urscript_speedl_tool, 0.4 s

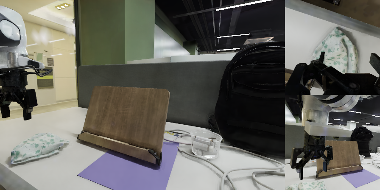R -429 149 467, 0 100 0, -98 0 20, 88. Camera 298, 0 12 99, 100 -2 0

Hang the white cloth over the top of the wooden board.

speedl(in_tool([-0.005, 0.017, 0.014, 0.00, 0.02, -0.02]), a=5)
rq_move(1)
